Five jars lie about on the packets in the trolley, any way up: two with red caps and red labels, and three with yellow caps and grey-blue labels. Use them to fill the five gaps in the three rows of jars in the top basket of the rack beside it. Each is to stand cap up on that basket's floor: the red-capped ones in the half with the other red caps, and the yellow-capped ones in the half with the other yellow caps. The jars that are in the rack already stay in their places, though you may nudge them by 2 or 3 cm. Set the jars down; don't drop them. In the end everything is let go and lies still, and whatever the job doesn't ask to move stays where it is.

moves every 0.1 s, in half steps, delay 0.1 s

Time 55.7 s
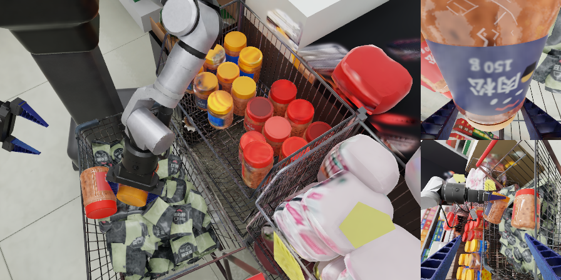C562 R389710360587533463454582465103e273654408 L443743331473593476595522478086e492633390

R511520504520508493500 L454442493490508510490
R510518503517506493500 L455444496490508510490
R513518500517506493500 L455444494490508510490
R520518497518508492500 L453444495491508509490
R520516497517508493500 L454446493491506509490
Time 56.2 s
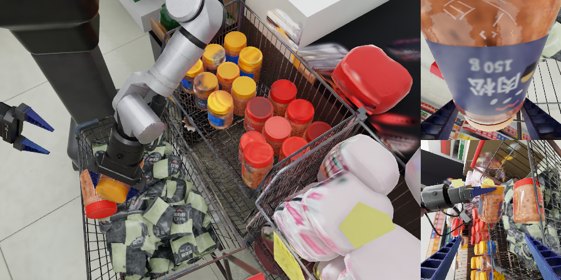C562 R393715360587533463459589482103e276659408 L431730330464588471591528470086e494627392

R536486483508504498500 L446436495492506511490
R559454471e540572527 L439424494490506510490
R560442469 L442424493491504509490
R548452474 L450436496493504508490
R526474487 L474464497495502504490
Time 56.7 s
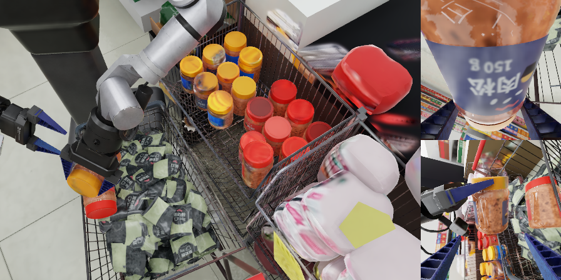C562 R405709356586534463460591489103e284672411 L418714329455583467587533464086e494622392

R508488493 L492486498
hold
hold
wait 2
R520512493
R541526488497498501500
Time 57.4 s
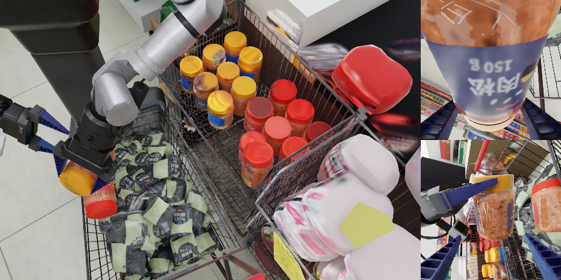C562 R408707354587533462460591488103e288676410 L416711329454582466587533463086e494621392

R554530484
R558530477499498502500
R549524481497498501500
R537518486
R533514486
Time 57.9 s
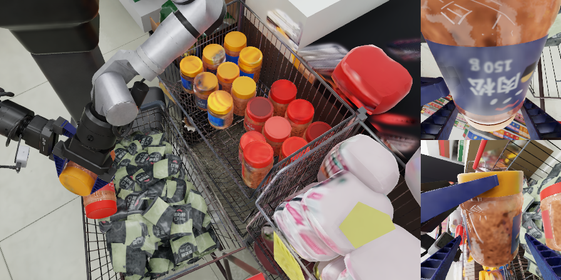C562 R421713350587533463460591486103e300683405 L415710329454582465587533463086e494621392

R524510490
R515508494
R508504498499500502460
R503502499499500502460
R499500502500500500460
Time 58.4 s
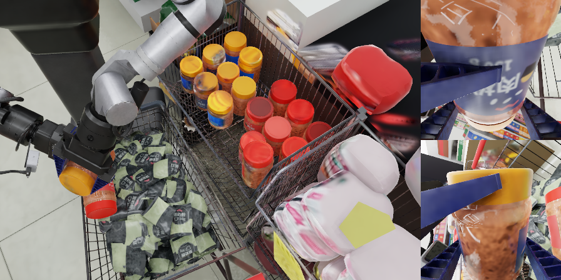C562 R425715348587533463459590485087e305684403 L416710329454582465587533463086e494621392

R497500501500500500460
R497500501500500500460 L500500500500500500518
R500500500500500500460 L500498500500500500518
R500500500467486514490 L513478509500500500515
R500498500435474528490 L525458521
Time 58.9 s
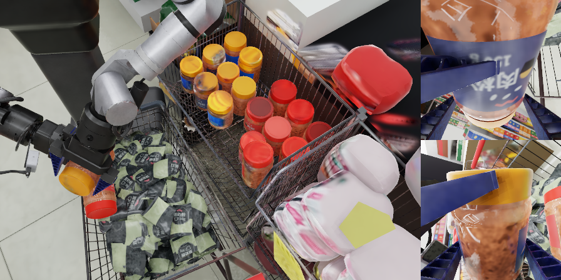C562 R425716348587534463457588480085e304684403 L416709329454582465587533463102e494620393

R502494501424470531490e494488481 L530454528
R504494505424470531490 L529458534
R504496502425470532490 L529466543
R505494503425470532490 L528472549
R504496502424470531490 L527486556
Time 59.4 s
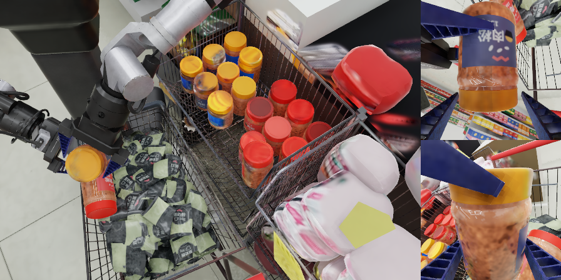C562 R425715347586534463451537421085e303681398 L424699337454582465587533463102e501614405

R502498505426470530490 L525494559
R503496504447478521490 L518502546
R504494505467486514490 L510506533
R504496502483492507490 L505506516501500498460
R504496502 L502508508503500499460
